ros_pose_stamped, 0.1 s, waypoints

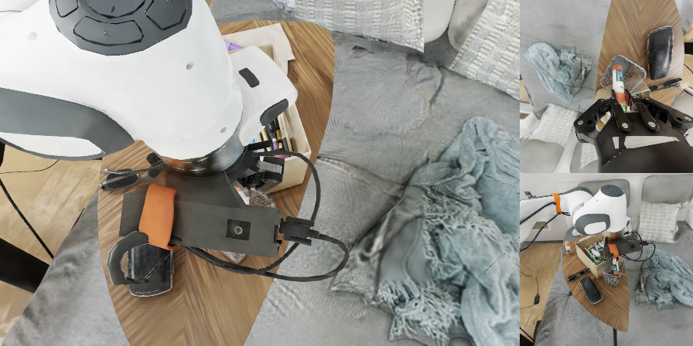R 769 78 162, 10 16 -98, -99 -5 -11, 25. Camera 846 -137 648, -10 44 -89, 98 21 0
pose: {position: {x: 0.7690, y: 0.0783, z: 0.1624}, orientation: {x: -0.724, y: 0.683, z: 0.019, w: 0.095}}
gripper: {position: 0.0250}

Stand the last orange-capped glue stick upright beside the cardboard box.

pose: {position: {x: 0.7448, y: 0.0920, z: 0.2071}, orientation: {x: -0.740, y: 0.666, z: 0.031, w: 0.094}}
gripper: {position: 0.0002}
